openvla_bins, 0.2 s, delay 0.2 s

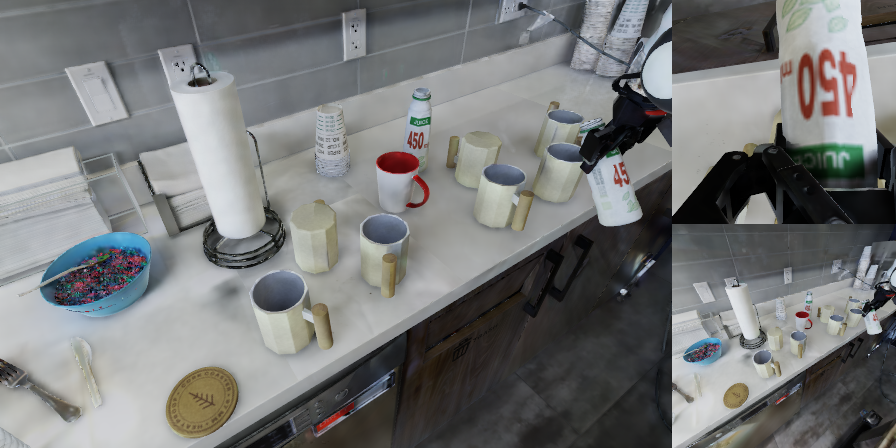R 496 -116 708, 6 57 82, -93 34 -16, 57. Camera 521, -5 -76 -65

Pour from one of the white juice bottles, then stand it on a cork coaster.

112 131 126 127 107 107 51
